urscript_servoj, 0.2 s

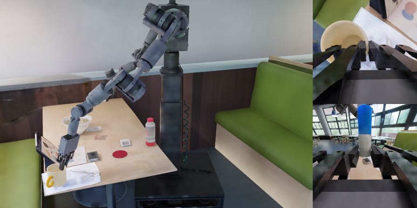R joints 118 -85 -101 -43 -67 -66 67, 501 -3 271, 9 99 -10, 100 -9 0, 26. L joints 59 53 -27 -51 -68 29 7, 660 548 87, 32 -13 -94, -54 -84 -7, 5. Torso joints 171. Base. Camera 225 1920 934, -4 -94 -34, -100 4 0
servoj([2.0641, -1.4843, -1.7656, -0.7475, -1.1747, -1.1449, 1.1769]) # right
rq_move(166) # right
servoj([1.0258, 0.9321, -0.4745, -0.8891, -1.1828, 0.5057, 0.1202]) # left
rq_move(237) # left
set_torso([0.171])
set_base([0.000, 0.000, 0.0000])

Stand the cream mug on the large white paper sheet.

servoj([2.0649, -1.4842, -1.7665, -0.7429, -1.1761, -1.1440, 1.1749]) # right
rq_move(181) # right
servoj([1.0258, 0.9385, -0.4739, -0.8763, -1.1910, 0.5017, 0.1324]) # left
rq_move(255) # left
set_base([0.000, 0.000, 0.0003])
